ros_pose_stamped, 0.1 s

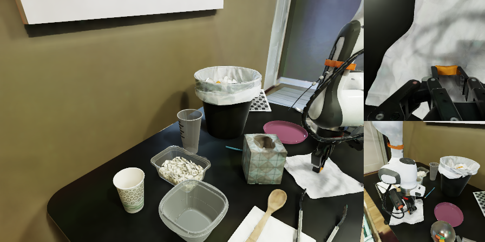R 313 -162 18, 0 0 -100, 11 99 0, 30. Camera 221 604 543, 63 -62 -46, -72 -69 -4
pose: {position: {x: 0.3134, y: -0.1620, z: 0.0175}, orientation: {x: 0.057, y: 0.998, z: 0.001, w: 0.002}}
gripper: {position: 0.0300}

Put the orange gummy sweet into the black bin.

pose: {position: {x: 0.3118, y: -0.1605, z: 0.0184}, orientation: {x: 0.055, y: 0.998, z: 0.001, w: 0.001}}
gripper: {position: 0.0000}
